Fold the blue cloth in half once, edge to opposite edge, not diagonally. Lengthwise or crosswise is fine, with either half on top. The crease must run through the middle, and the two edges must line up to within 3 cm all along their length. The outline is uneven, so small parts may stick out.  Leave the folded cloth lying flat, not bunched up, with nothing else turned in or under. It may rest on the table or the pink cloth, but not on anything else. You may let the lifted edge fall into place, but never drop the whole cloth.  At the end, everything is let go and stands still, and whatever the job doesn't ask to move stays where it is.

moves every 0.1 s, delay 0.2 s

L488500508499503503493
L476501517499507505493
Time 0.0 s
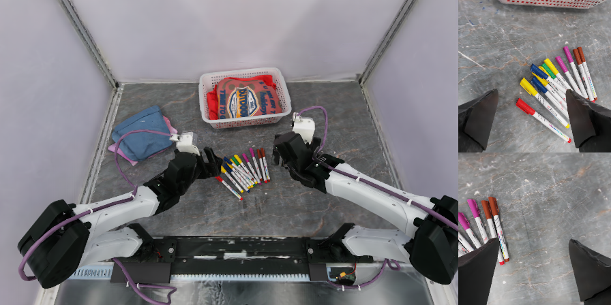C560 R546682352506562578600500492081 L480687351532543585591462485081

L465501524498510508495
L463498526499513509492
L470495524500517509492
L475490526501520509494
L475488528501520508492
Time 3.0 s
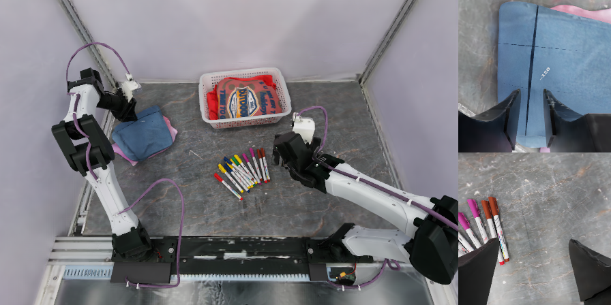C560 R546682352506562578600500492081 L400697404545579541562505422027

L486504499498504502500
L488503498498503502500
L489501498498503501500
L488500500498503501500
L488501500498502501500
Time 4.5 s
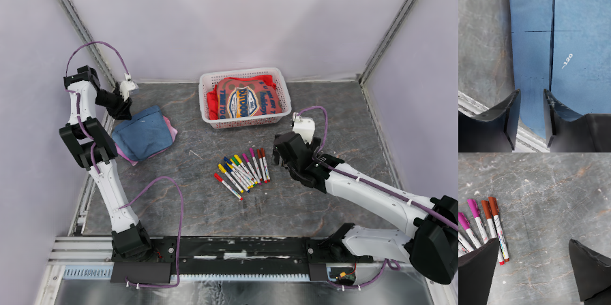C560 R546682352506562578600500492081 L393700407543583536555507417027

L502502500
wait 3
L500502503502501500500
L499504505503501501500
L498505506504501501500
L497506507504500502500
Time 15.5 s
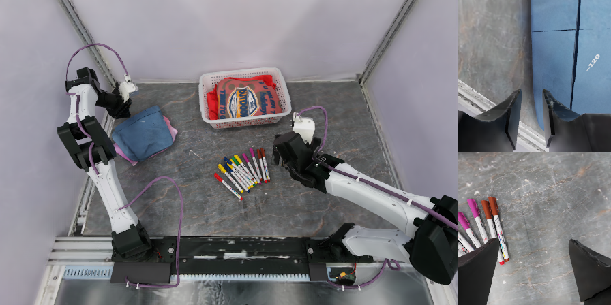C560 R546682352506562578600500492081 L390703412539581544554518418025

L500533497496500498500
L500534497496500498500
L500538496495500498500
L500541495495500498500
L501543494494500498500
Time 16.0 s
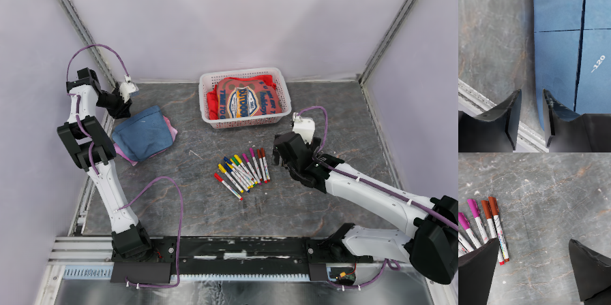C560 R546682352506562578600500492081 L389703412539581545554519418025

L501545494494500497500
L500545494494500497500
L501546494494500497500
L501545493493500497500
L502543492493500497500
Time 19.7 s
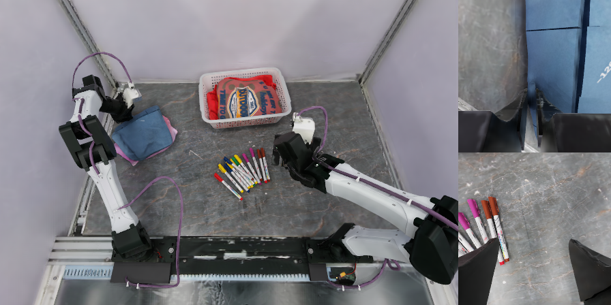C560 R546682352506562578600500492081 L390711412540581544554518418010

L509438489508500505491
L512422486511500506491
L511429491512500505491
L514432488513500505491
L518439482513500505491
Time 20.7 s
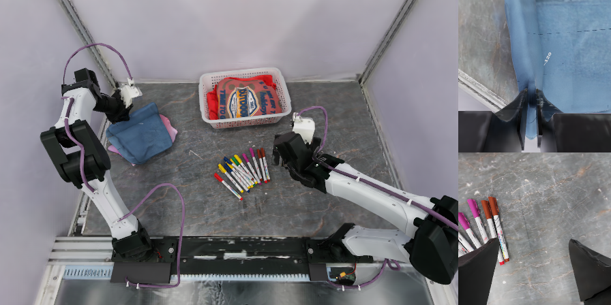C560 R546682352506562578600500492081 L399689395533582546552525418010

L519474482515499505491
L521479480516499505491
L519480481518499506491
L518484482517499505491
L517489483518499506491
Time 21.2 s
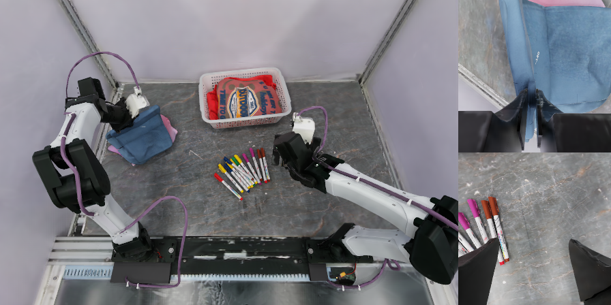C560 R546682352506562578600500492081 L407685383529580553550535420010

L514493487518498506491
L512495490517498505491
L510496494516498505491
L506493500517497505491
L505494501516498504491
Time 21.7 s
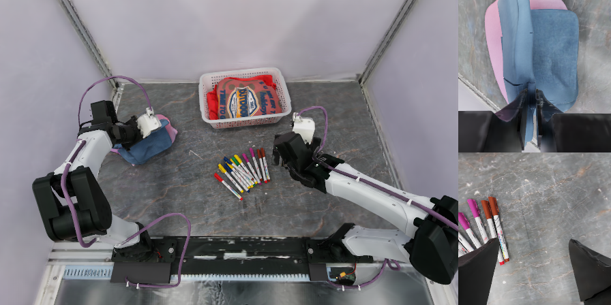C560 R546682352506562578600500492081 L415690371526577558547542422010

L503492503515498504491
L501489506515498503491
L501488507515498503491
L501488507514498503491
L501489506513498502492
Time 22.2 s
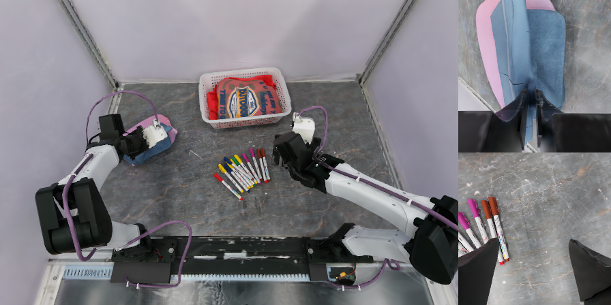C560 R546682352506562578600500492081 L417695367523575562546548425010

L501489506512498502492
L502489506512499502492
L501488506512499502492
L500486507511499501492
L500484508511499501492
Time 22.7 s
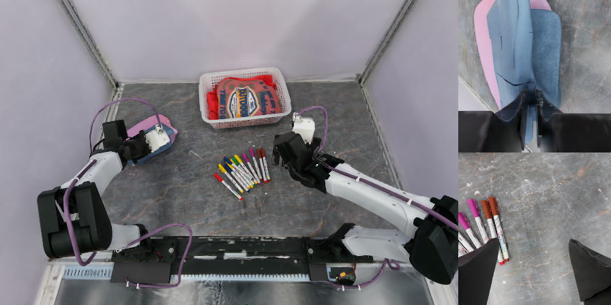C560 R546682352506562578600500492081 L418697366522573564545551427010

L500482509511499501492
L500483509511499501492
L500483509511499501492
L500483509510499501492
L499483509510499501492
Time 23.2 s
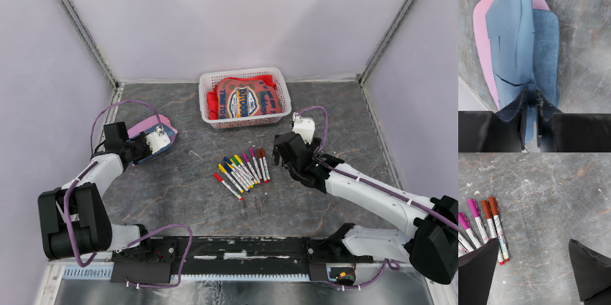C560 R546682352506562578600500492081 L418698366521573565545552427009

L500486509508499500492
L501492507505500500492
L502497504
L502500502
L502501500
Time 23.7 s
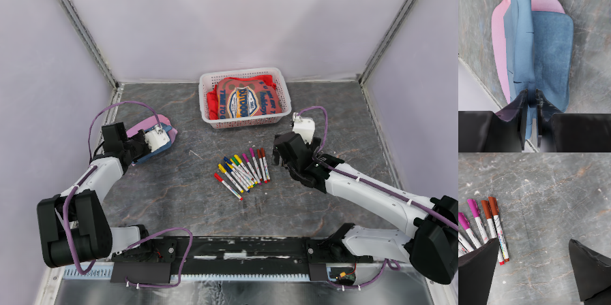C560 R546682352506562578600500492081 L418694368519567572545559433009

L502502499
L502502499
L502502499
L501502499
L501502499
L501502499
L501502499
L501502499
L501502499
L501502499
L501502499
L501502499
L501502499
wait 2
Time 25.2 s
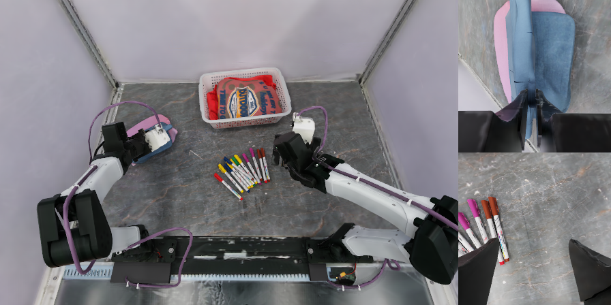C560 R546682352506562578600500492081 L418694368519567572545559433009

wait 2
L501500498500500500516
L502501496500500500516
L503500495500500500526
L502500493500499500514
L499489488500499501520
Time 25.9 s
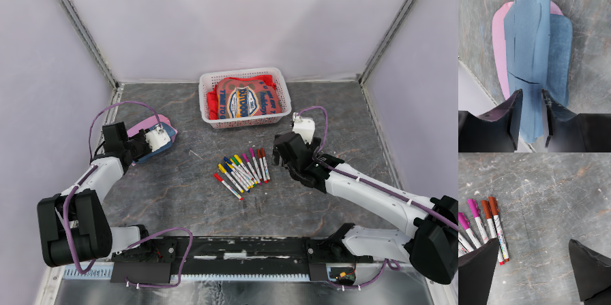C560 R546682352506562578600500492081 L419694368521567571545559432025

L496477483500498501512
L492458476501498501525
L490445471501499501518
L485436469501498501530
L484434467500499501518
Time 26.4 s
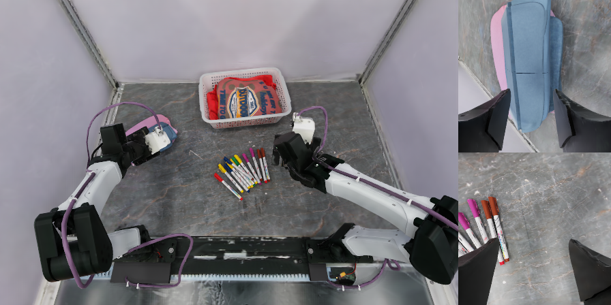C560 R546682352506562578600500492081 L420689363522567571544558432057

L490458472497499501513
L495482479495500500500
L499501486494500500500
L497504490495499501500
L495499495
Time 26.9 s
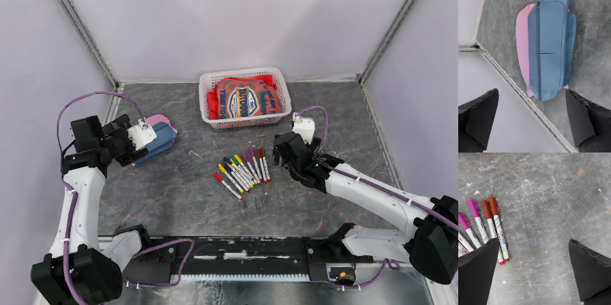C560 R546682352506562578600500492081 L417669356522565573545560434080

L494497497
L494495499
L494494501
L495494501502498502500
L496496501
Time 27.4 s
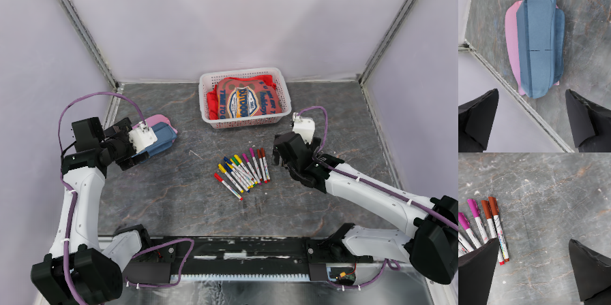C560 R546682352506562578600500492081 L417671354522567570545557431080

L497498500
L498498501
L499498501
hold
hold
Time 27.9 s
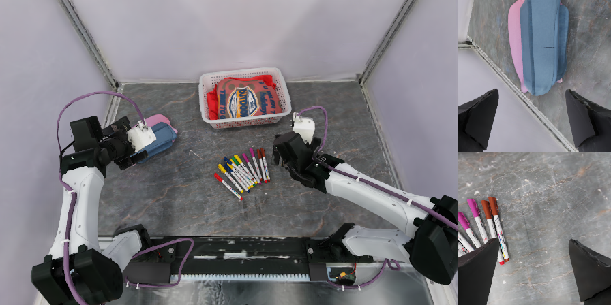C560 R546682352506562578600500492081 L416670354520567571545558432080

hold
hold
hold
hold
hold
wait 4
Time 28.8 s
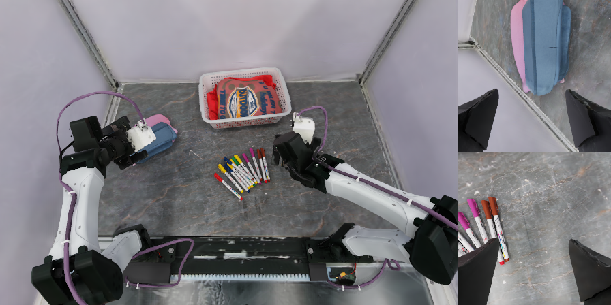C560 R546682352506562578600500492081 L416669354520567572545559433080

hold
hold
hold
hold
hold
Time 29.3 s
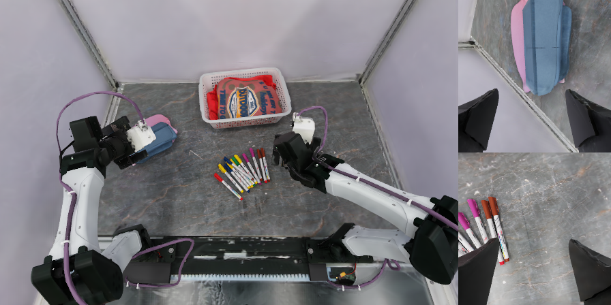C560 R546682352506562578600500492081 L416669354520567572545559433080

done
